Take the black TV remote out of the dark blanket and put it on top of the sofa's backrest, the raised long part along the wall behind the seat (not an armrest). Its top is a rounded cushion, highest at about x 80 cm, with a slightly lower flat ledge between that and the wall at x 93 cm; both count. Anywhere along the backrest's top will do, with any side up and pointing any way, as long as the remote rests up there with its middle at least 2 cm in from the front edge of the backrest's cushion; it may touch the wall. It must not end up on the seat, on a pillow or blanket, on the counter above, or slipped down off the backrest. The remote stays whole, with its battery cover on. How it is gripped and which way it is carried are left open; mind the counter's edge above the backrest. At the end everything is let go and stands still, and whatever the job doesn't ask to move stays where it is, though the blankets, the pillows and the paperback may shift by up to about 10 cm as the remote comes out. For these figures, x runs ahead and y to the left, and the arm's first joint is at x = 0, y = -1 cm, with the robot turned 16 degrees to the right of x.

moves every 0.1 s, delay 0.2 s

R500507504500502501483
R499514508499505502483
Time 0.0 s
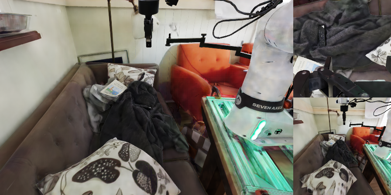C530 R503530413503598520498520402088e602424351

R499527516498509503486
R499538523498513504495
R498552531497517506500
R497562536496521507500
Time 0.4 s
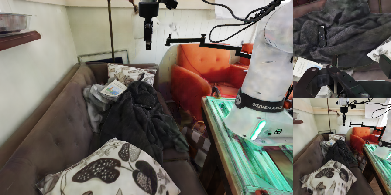C530 R503535416502598519492519402070e598424353

R496568540495523507500
R496571542495524507500
R495572543496524507500
R494571545496524507500
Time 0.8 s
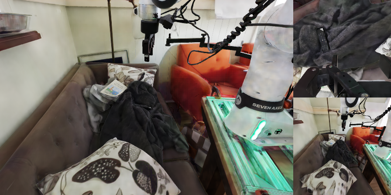C530 R503553426497599515471513405070e586424359

R493570546497524507500
R492570548497524506500
R492570550497523506500
R491571550497522506500
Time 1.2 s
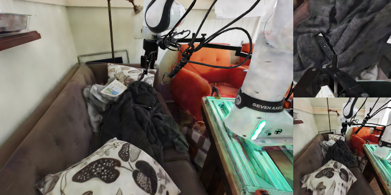C530 R504573437492599512447506416070e568430370

R491572550496521507500
R490573550496521507500
R490573550496522508500
R490572550496522508500
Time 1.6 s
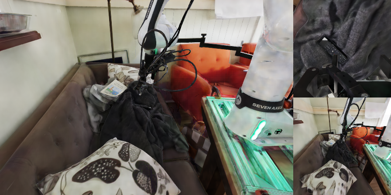C530 R504595451488599510426498432070e553444386

R489573550496522509500
R489573550496522509500
R489573550496523509500
R489573551497523509500
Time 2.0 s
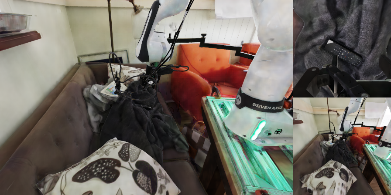C530 R504613462484598509415491448070e549458401

R488567547493521510500
R488561543489519511500
R488550537485515512500
R489541532482512513500
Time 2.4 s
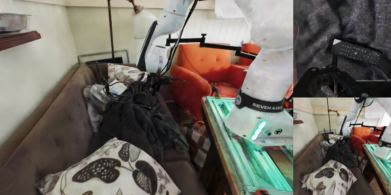C530 R503632474479597508407482467070e551476414

R489532528482509513500
R489527524483507512500
R489523520486506511500
R489521516488504509500
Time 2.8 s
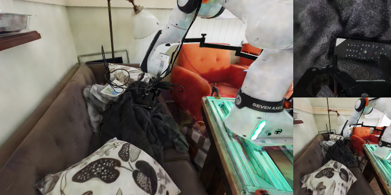C530 R504642481468595494407468480070e558490422

R490517512491503508500
R491514509492503506500
R492509506495502505500
R493505504496502503500
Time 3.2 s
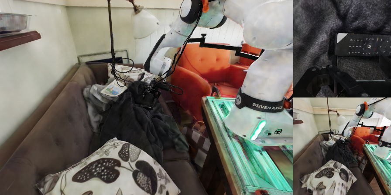C530 R503647485461591486409460487070e562499426

R493502502497501502500
R494501500497501502500
R496500500497501502500
R497501499497501501500
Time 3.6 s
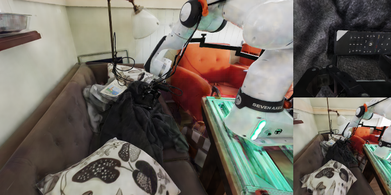C530 R502648486460591486410458487070e563502426

R498501500
hold
hold
hold
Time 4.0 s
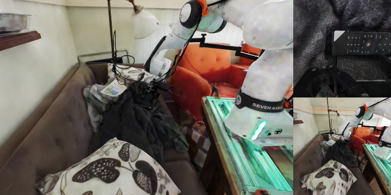C530 R501648486459590484410457489070e563503426

hold
hold
hold
hold
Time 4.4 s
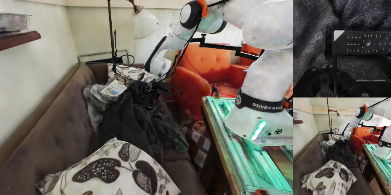C530 R501648486459590484410457489070e563504426

R505502500
R510505500500501500500
R509509499
R506513498
R501517497
R497520497
R494519499
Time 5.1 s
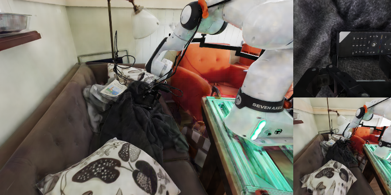C530 R503651485459590483410457492070e564505426

R493518501
R493515505
R493511509503499500500
R494512508503499500500
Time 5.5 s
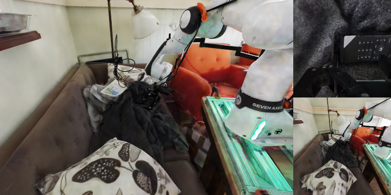C530 R502655485458589483410456492070e563509426

R495514506
R493515503
R490516502503499499500
R487515501503498499500
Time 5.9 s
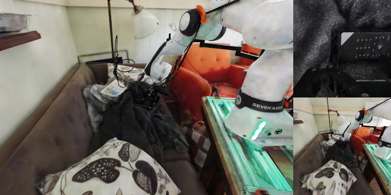C530 R501656485457589482411456492070e563511426

R484515499503497499500
R486513497505490501500
R488511495507482503500
R489509492507476504500
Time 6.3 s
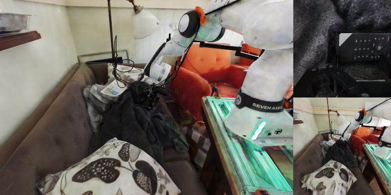C530 R500657485458589482411456491070e563512426

R489508491507472506500
R491506490507471508500
R491505490506471510500
R492503489507472510500
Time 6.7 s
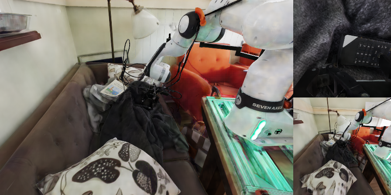C530 R500657482461588475418454465070e563513426

R493502488508472509500
R494502486510471507500
R495502484511471505500
R494501484513471504500
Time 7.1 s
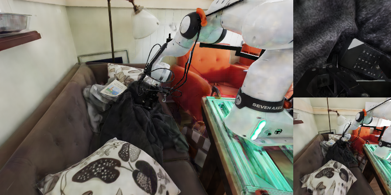C530 R502656480462587470431452446070e565514426

R493500483514471503500
R491500484517472502500
R489500485519473501500
R486500485521473502500
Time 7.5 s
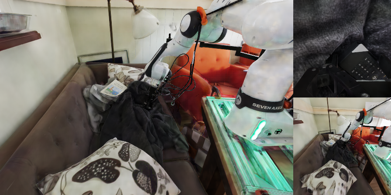C530 R503657478468590470447457427070e564512426

R482499486522473504500
R479499486522473506500
R476498487522473508500
R475497487520473510500
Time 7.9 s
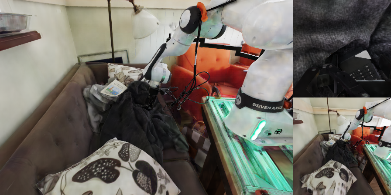C530 R505658477473594480464471411070e563508426

R474496487519472512500
R474495488514477514500
R474493489510482516500
R475493489507485517500
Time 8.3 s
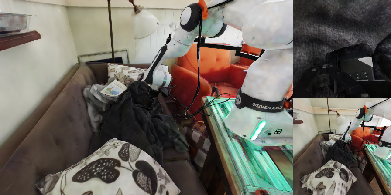C530 R505660476471595490486485402070e566507427

R477494490506487518500
R481496491505490520500
R485498492504493523500
R488499492504495521500
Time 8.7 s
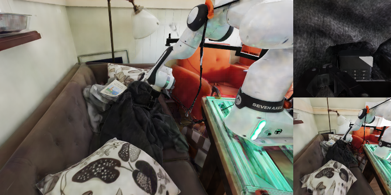C530 R503659476459591490498488401070e576511429

R489500492504496516500e535523502
R490500492504497509500
R490501492504497504500
R490501492504497501500
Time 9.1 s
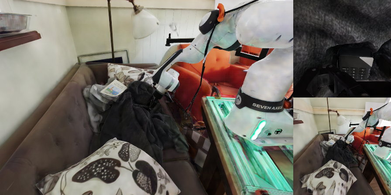C530 R502659476443582490502489401070e588517431

R491501492503497501500
R491501492503497500500
R491501492503498500500
R492501492502498500500
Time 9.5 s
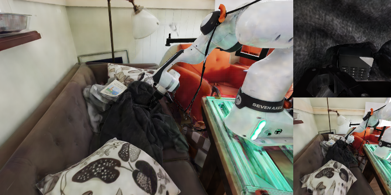C530 R502659476443582490503490401070e589518430

R492501492
R493501492
R493501492
R494501495501498500460
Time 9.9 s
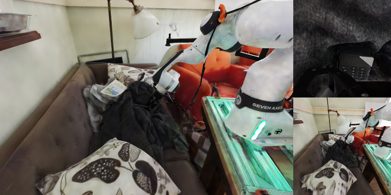C530 R502659476443582491503491400070e589518430

R495502498501499500460
R496503499501499500460
R496504498500498500460
R496504498499498500460
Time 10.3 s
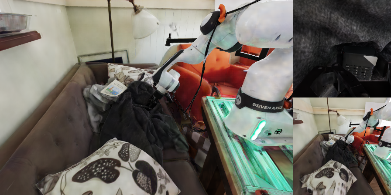C530 R502659478443582492503493400055e589518430

R496504497499498500460
R496504497499498500460
R496504497
R496504497
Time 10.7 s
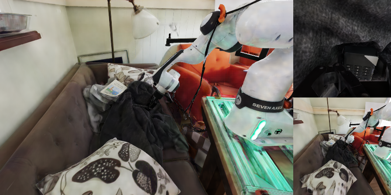C530 R502659478443582492503493400054e589518430

R496504497
R496504497
R496504497
R496504497
R498500498
R499496500
R503491501
R507485503
R515482505
R523478506
R531472507
R538467508
R538456504
R534447500
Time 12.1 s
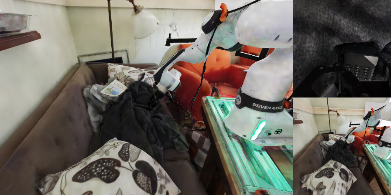C530 R506656479443581492504493400054e592515431

R522442485500499498490
R509439471501498497490
R495439453502498495490
R487441441503499493490
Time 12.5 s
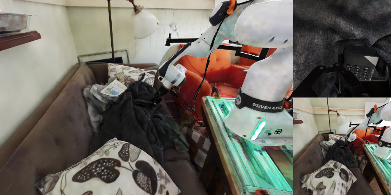C530 R510644476442581492504493400054e598503431

R481443436504499491490
R479446436504499490490
R476447441505500489490
R474447446505500489490
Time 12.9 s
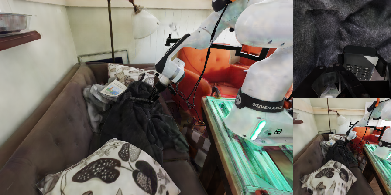C530 R501633460444583492506495400054e593491430

R471447451506500489490
R469447454506500490490
R468448457507501490490
R468449459507501490490
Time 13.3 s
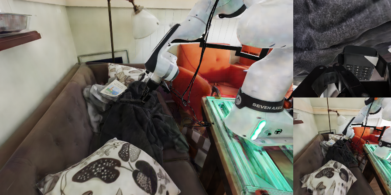C530 R488622442451587494507496400054e577477424

R467450462507501490490
R464449464508501491490
R462447465508501492490
R460447464507501492490
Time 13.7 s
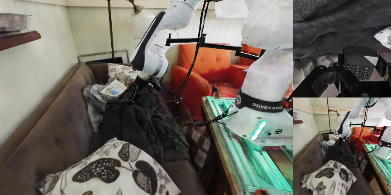C530 R474612427458591496508500400054e558464410

R458447462506501493490
R454446463505502493490
R450448463505502494490
R448451462504502495490
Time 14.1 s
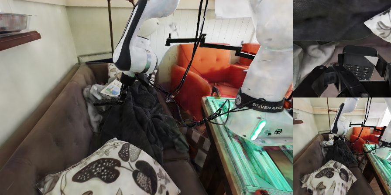C530 R458600412466594502510506401054e541453384

R446456461504502495490
R447462461504502494490
R446470463504502494490
R445474463505502494490
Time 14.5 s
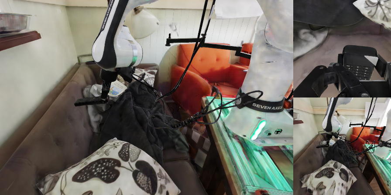C530 R441590396471596505510509401054e534450362

R442483465505501494490
R440490466506501493490
R439498469506502493490
R439503471506502494490
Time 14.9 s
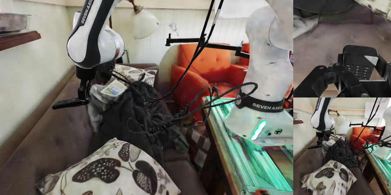C530 R427584383476597507512510401054e530452350

R442507475506502495490
R445510479506502495490
R450511484506502495490
R453511487506502496490
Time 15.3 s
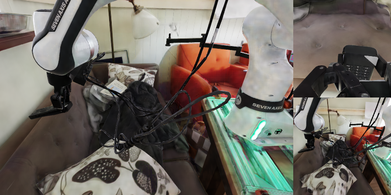C530 R411587369482598510513512402054e522464343

R457511491506502496490
R461510493506502497490
R467508497506502497490
R471506500506502498490
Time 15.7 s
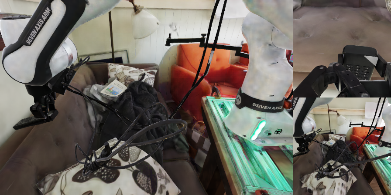C530 R401591362485598511514513402054e517474340

R477503504505502499490
R481501507505502499490
R487497510504502499490
R490495513504502499490
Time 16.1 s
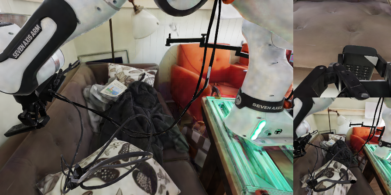C530 R396594359487598513514515402054e514484340

R493493514503503500490
R494492515503503500490
R496492515503503500490
R496492515503503500490
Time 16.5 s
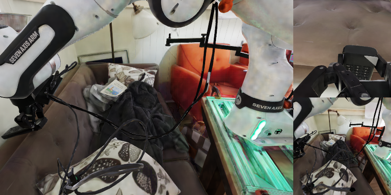C530 R394595358487598514515516402054e513487340

R497493513502502500490
R498496508
R499498504
R500500500
